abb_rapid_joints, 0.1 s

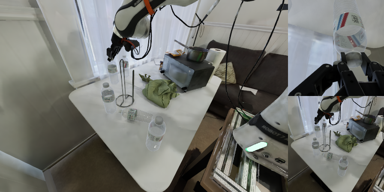R joints 4 41 10 -85 2 155 -18, 811 195 223, 44 23 -87, -45 89 0, 29. Camera 199 505 457, 53 -57 -63, -70 -72 6
MoveAbsJ [4.1,40.8,10.2,-85.5,2.3,155.5,-18.0], vmax, fine, tool0;
g_MoveTo 29.0;

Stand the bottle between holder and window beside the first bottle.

MoveAbsJ [5.2,40.8,9.0,-82.5,1.8,152.9,-15.6], vmax, fine, tool0;
g_MoveTo 0.0;
